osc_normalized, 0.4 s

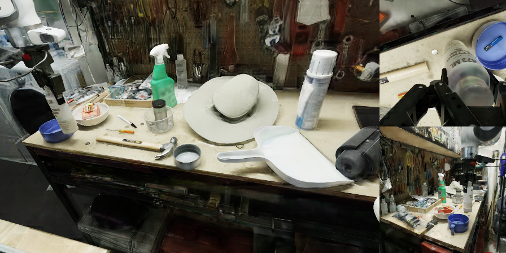R 408 -24 174, 0 1 -100, 33 94 1, 49. Camera -53 -614 453, 79 26 -56, 27 -96 -6

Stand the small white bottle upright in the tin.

[0.003, 0.001, 0.010, 0.000, 0.000, 0.000, 0.80]
